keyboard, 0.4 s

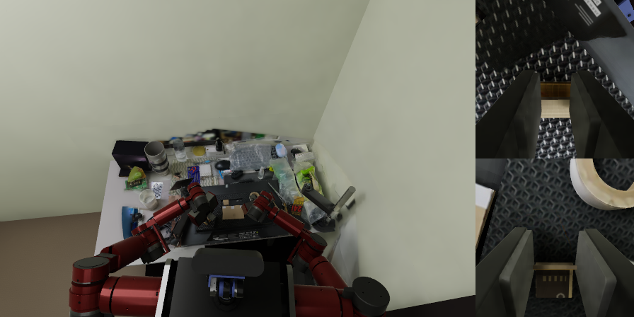R 116 1303 577, -11 96 25, 90 0 43, 26. L -115 1294 503, 16 98 -12, -59 0 -80, 17. Camera 1380, 2 83 56, 100 -2 0

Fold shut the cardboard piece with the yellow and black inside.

R> d4 r1 s8 i18 j9 x4 L> d4 f10 s3 x2
